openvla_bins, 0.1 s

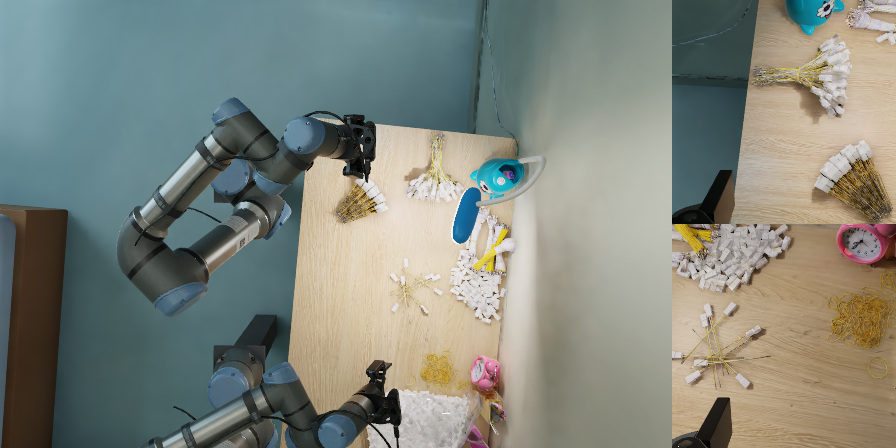R 145 413 1682, 49 -19 85, 13 98 14, 88. L 78 -183 1557, 49 0 87, -2 100 2, 87. Camera 1995, 0 3 -100

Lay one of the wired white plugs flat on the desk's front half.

129 110 146 133 127 124 255 128 128 128 128 128 128 255
